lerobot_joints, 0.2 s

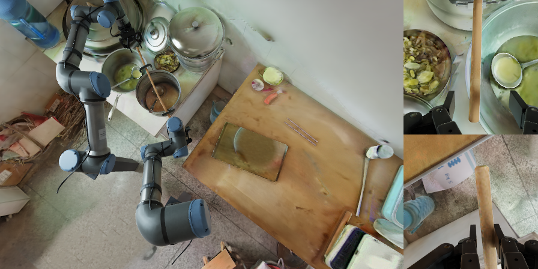R joints -47 -101 -123 -48 90 163, 427 -97 55, -1 -2 -100, -86 51 0, 22. L joints -65 -150 -34 -108 77 150, 767 457 79, -24 -36 -90, -84 55 0, 64. Camera 312 -311 1295, 15 9 -99, 51 -86 0
{"right_j1.pos": -47.2, "right_j2.pos": -100.5, "right_j3.pos": -123.0, "right_j4.pos": -47.6, "right_j5.pos": 89.5, "right_j6.pos": 162.7, "right_grip.pos": 25, "left_j1.pos": -64.8, "left_j2.pos": -150.4, "left_j3.pos": -33.6, "left_j4.pos": -108.2, "left_j5.pos": 77.0, "left_j6.pos": 149.7, "left_grip.pos": 73}

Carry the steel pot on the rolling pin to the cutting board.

{"right_j1.pos": -46.2, "right_j2.pos": -103.4, "right_j3.pos": -118.9, "right_j4.pos": -48.9, "right_j5.pos": 89.5, "right_j6.pos": 163.7, "right_grip.pos": 1, "left_j1.pos": -65.2, "left_j2.pos": -149.0, "left_j3.pos": -39.2, "left_j4.pos": -103.5, "left_j5.pos": 77.1, "left_j6.pos": 149.3, "left_grip.pos": 66}
